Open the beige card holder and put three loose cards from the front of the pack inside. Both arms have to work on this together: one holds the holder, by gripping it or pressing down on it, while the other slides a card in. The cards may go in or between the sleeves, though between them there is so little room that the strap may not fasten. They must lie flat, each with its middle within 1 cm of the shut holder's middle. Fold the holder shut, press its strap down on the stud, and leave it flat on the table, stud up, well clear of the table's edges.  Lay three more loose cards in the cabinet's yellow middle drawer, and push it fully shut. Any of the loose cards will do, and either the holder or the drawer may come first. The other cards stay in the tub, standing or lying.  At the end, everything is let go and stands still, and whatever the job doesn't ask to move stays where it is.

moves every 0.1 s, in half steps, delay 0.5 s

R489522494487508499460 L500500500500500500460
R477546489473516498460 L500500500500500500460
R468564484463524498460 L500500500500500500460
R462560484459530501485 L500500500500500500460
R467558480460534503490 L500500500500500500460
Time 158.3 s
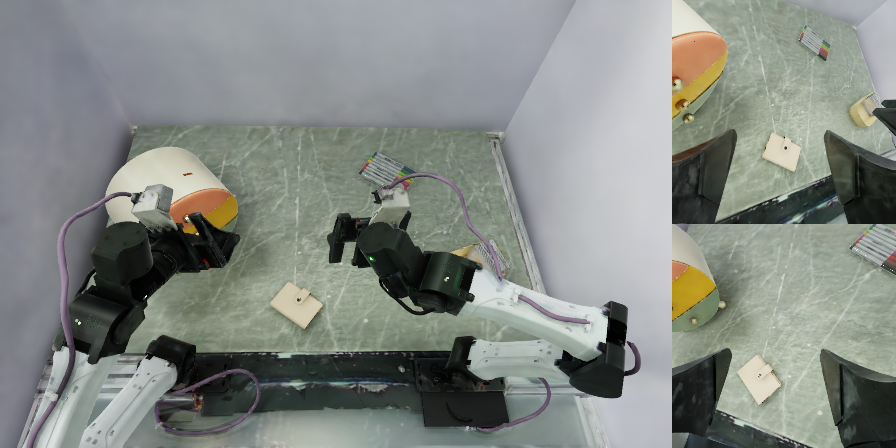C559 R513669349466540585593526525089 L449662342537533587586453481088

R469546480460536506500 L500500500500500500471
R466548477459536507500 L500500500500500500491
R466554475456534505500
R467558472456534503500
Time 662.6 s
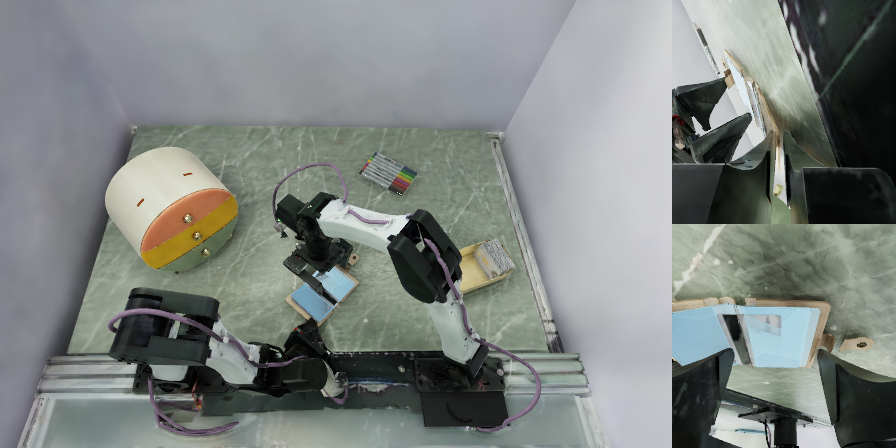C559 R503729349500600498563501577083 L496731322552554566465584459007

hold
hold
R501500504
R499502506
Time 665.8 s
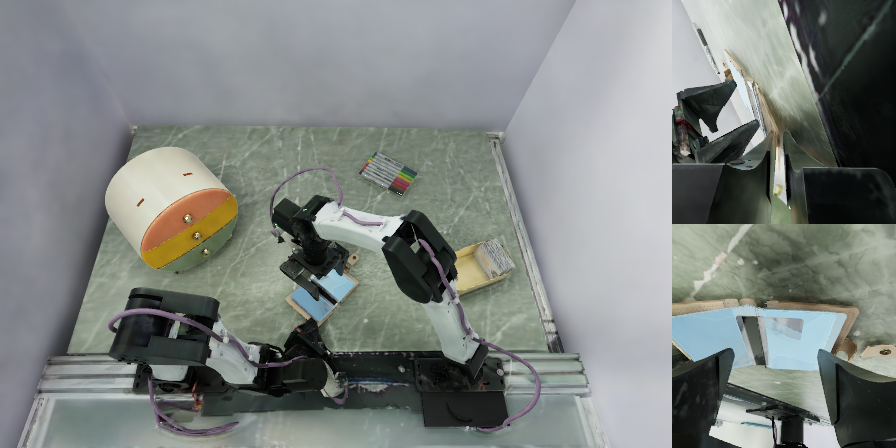C559 R501730346500600493564506577083 L496731322552554566465584459007

R500504500
R500504500
R500504500
R500504500
R500500502
R503496503
R506496507
R506494511
R509496514
R510496516
R512498516
R511502514
R511504514500498500500
R513508514500498498500
R513508514
R513508514
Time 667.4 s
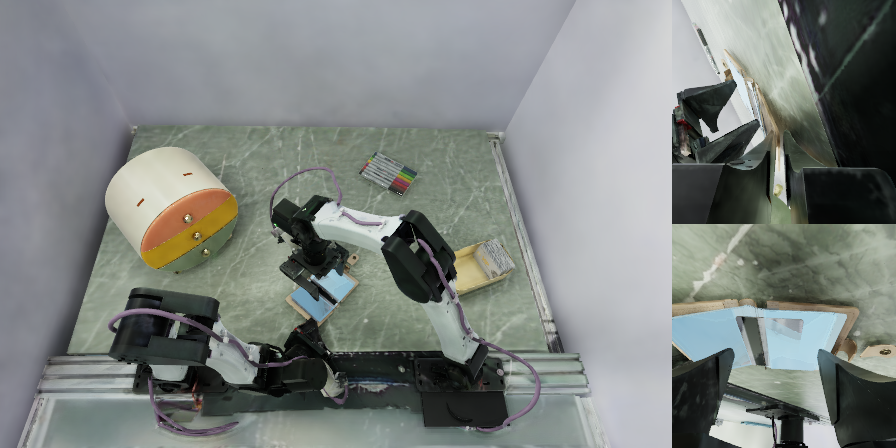C559 R501730346500600493564506577083 L496731322552554566465584459007

R513508514
R513508514
R513508514
R513508514
R513508514
R513508514
R513508514
R513508514
R513508514
R513508514
R513508514
R510508510500498498493
R508508507500498498493
R505508503498500498495
R500506498
R497506497
R497506495
R497506497
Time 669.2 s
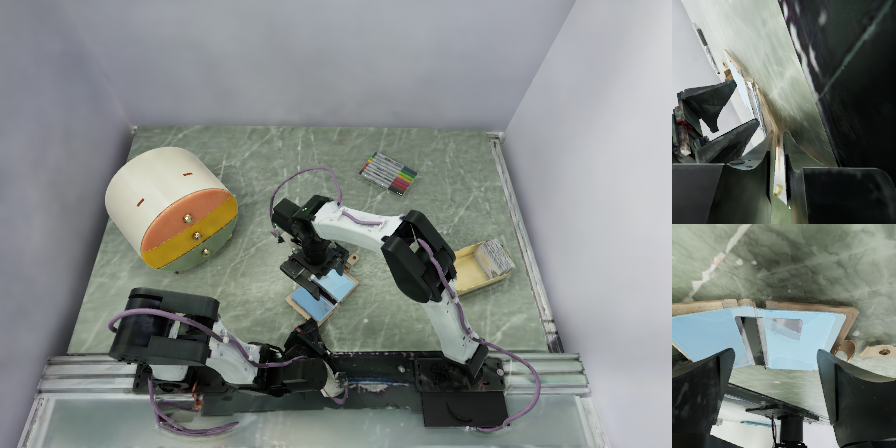C559 R501730346501600493564505577080 L496731322552554566465584459007

R497506497
R497506497
R497506497
R497506497
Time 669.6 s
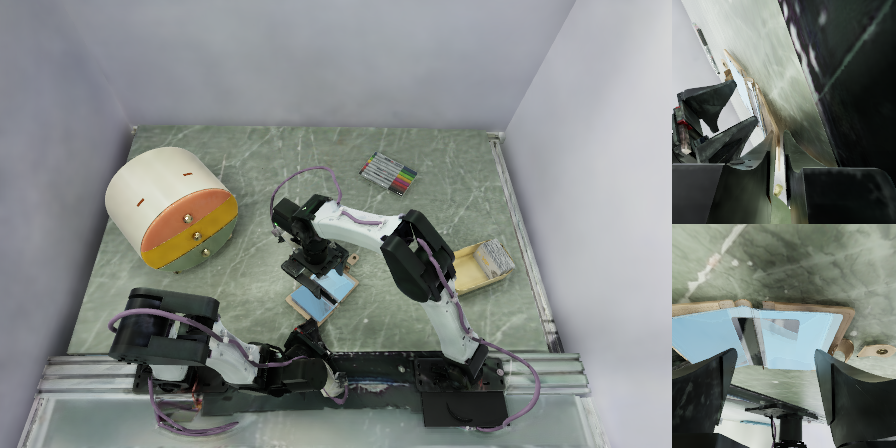C559 R502730346501600493564505577077 L496731322552554566465584459007

R497506497
R497506497
R497506497
R497506497
R497506497
R497506497
R497506497
R497506497
R494506493
R494506489
R491506486
R488506484
R488506484
R489506486
R489506486
R491506488
R491506488
R491506488
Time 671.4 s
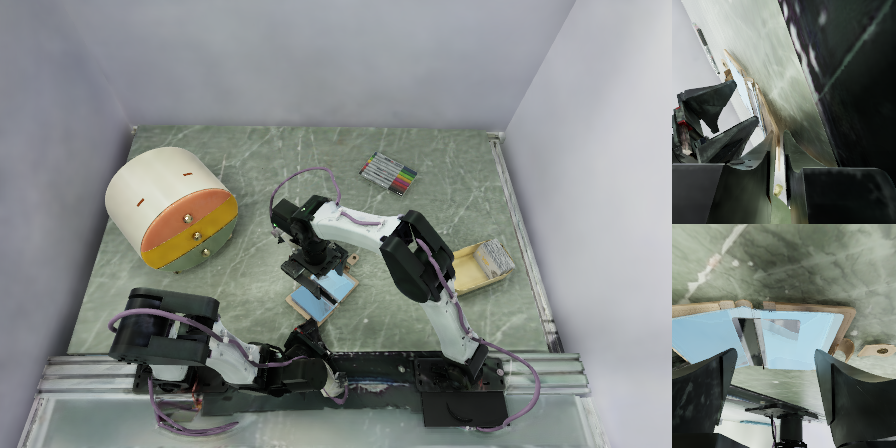C559 R502730346502600493564504577077 L496731322552554566465584459007

R491506488
R491506488
R489506488
R491506488
R491506488
R491506488
R491506488
R494500493497500503509
R497492497497500503509
R502490502497500503507
R508488510
R508488510
R511486514
R514484517
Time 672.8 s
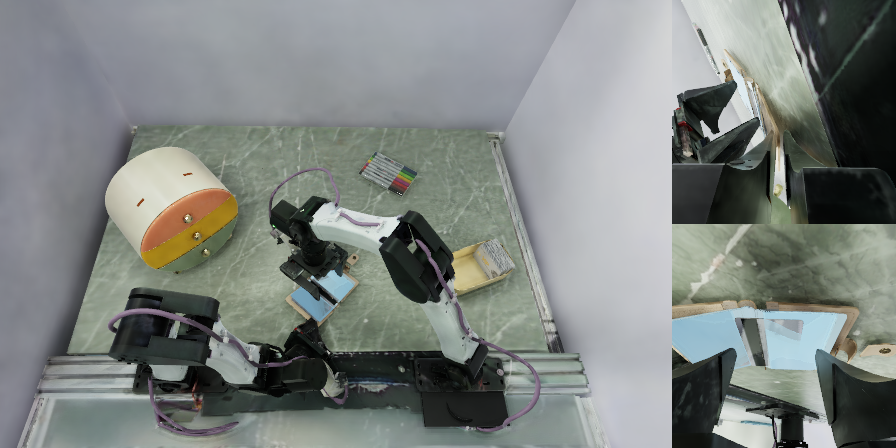C559 R501730345502600493564504577082 L496731322552554566465584459007

R516484519
R514484517
R512486516
R511486514
R509486514
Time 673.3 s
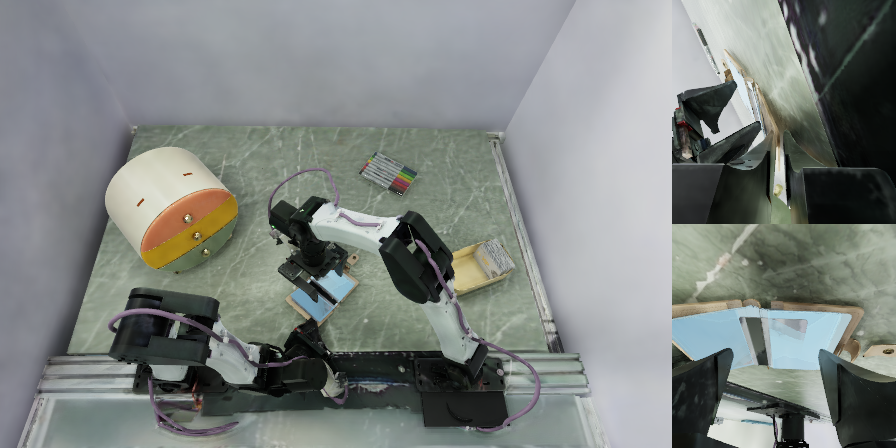C559 R501730345502600492564505577085 L496731322552554566465584459007

R509486514
R509486512
R504486509
R501486504
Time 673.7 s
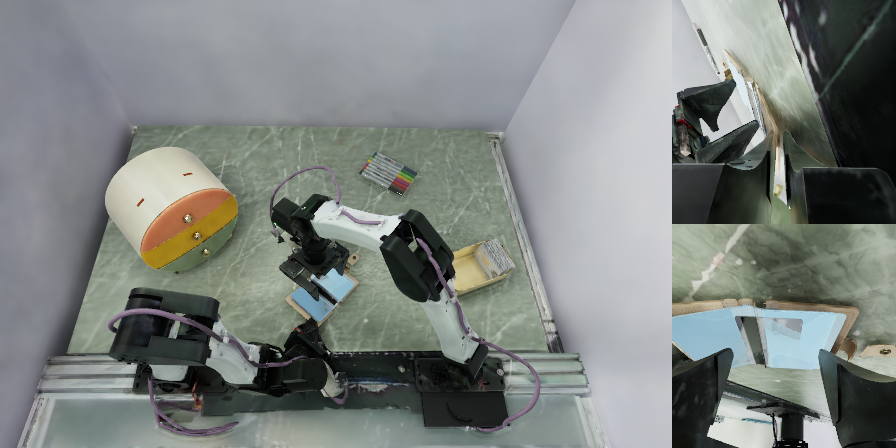C559 R501730346501600491564506577085 L496731322552554566465584459007

R498488500
R500490498
R500492498
R500492498
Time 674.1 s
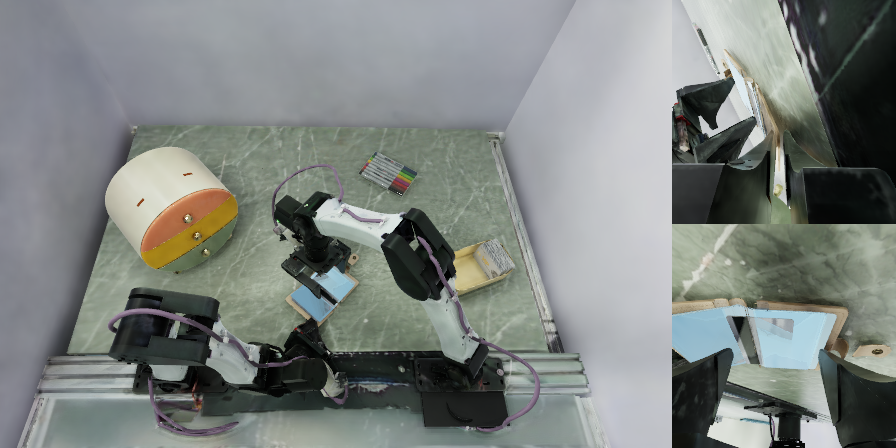C559 R502730347501600491564506577085 L496731322552554566465584459007

R498492498
R498492498
R498492500
R498494500
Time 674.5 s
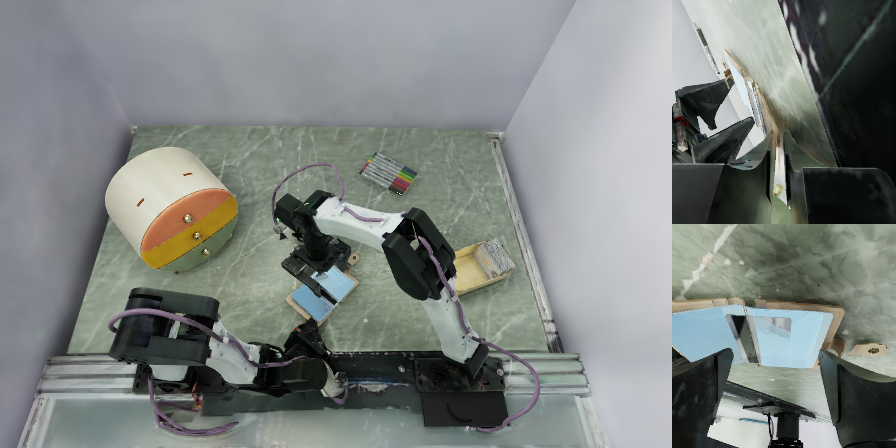C559 R502729348501600491563506577085 L496731322552554566465584459007

R498494502
R498494500
R498494500
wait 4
R500508500
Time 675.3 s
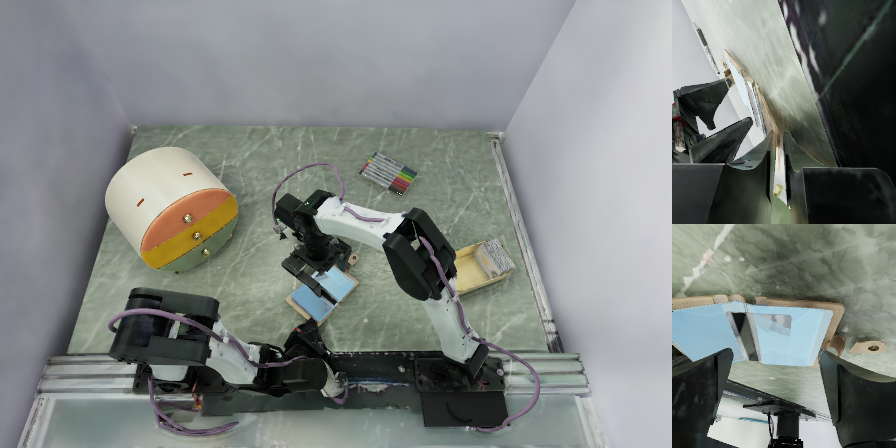C559 R503729348501600491563506577085 L496731322552554566465584459007

R500514498
R500520498
R500526498
R501530496
R503530495
R505530493
R507528492
R507526492
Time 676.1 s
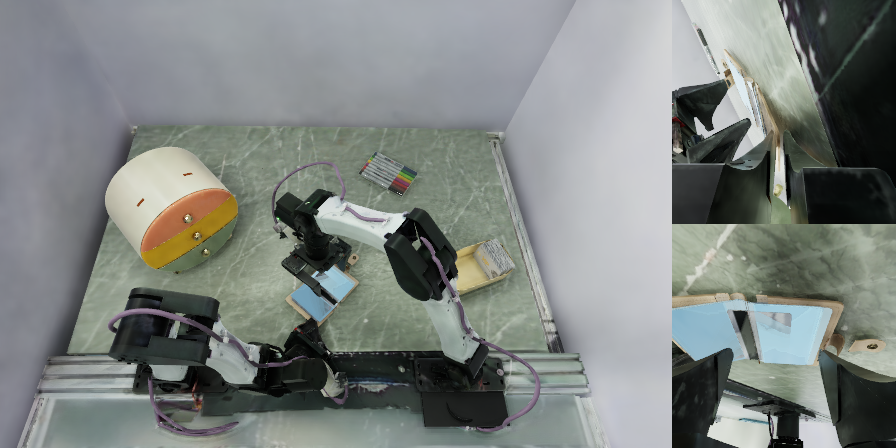C559 R502728348500600492563506577085 L496731322552554566465584459007

R509526492
R508526490
R509524492
R505518495
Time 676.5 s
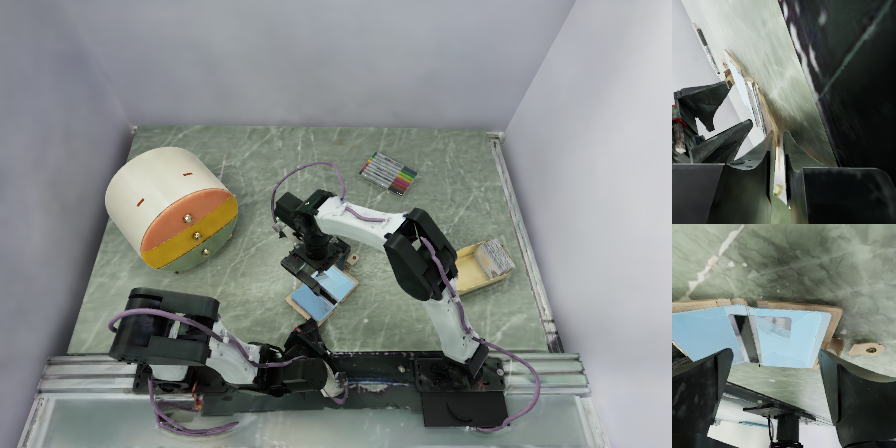C559 R502729348499600493563506577085 L496731322552554566465584459007

R502514498
R502512498
R502510498
R501508496
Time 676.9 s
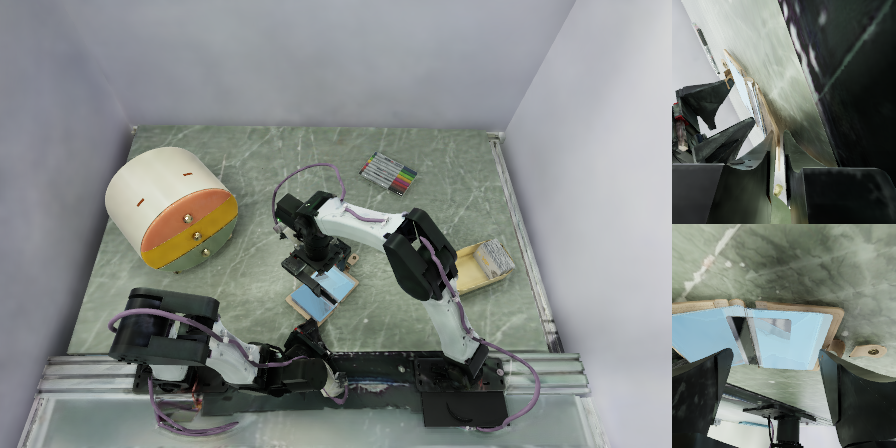C559 R502730348499600492564506577085 L496731322552554566465584459007

R502502498
hold
hold
hold
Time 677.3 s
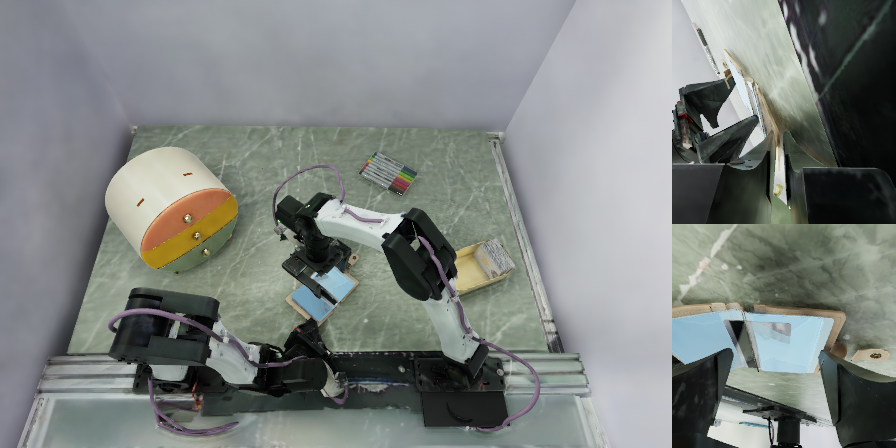C559 R502731348500600492564506577085 L496731322552554566465584459007

hold
R499502496498500500492
R496502493498500500492
R494500491498500500490
R494500489498500500495
R491500488
R489498488
R489498488
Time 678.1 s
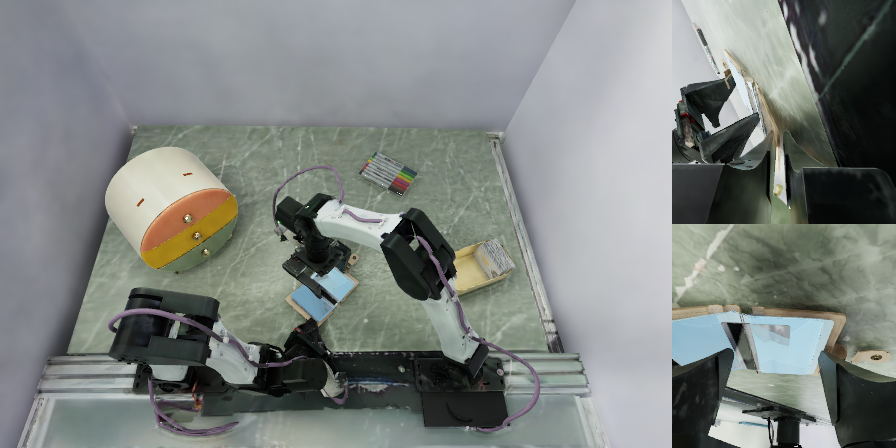C559 R503732348501600492564505577081 L496731322552554566465584459007

R489498488
R489498488
R489498488
R489498488
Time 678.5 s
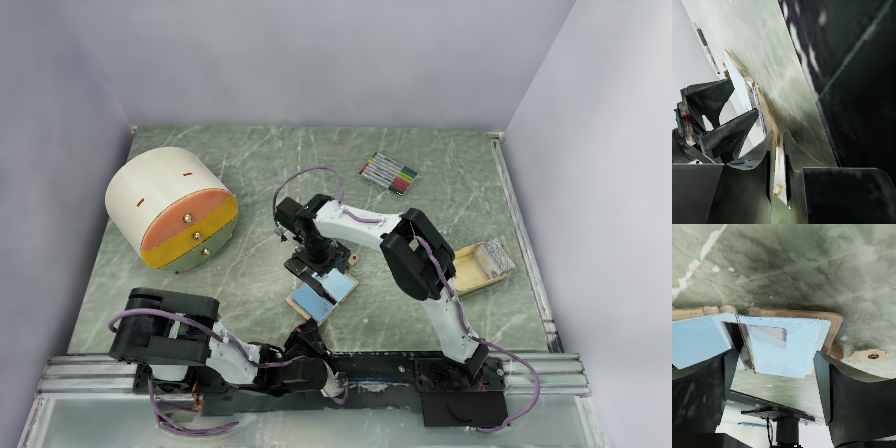C559 R503732348502600494564504577075 L496731322552554566465584459007

R489498488
R490498490
R490498490
R490498490
R490498490
R490498490
R490498490
R490498490
R490498490
R490498490
R490496490490500508500
R490492490483500514500
R490492490485500514500
R490492490485500514500
R490492490486498513500
R490492492488498511500
R492494493490498510500
R498496500493498508500
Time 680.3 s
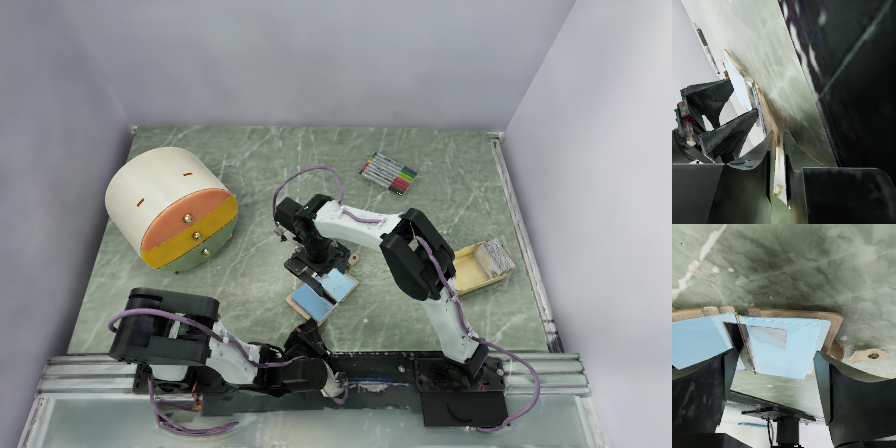C559 R503732348502600494564503577075 L496731322552554566465584459007

R501496506
R504498509
R504498511
R505498513
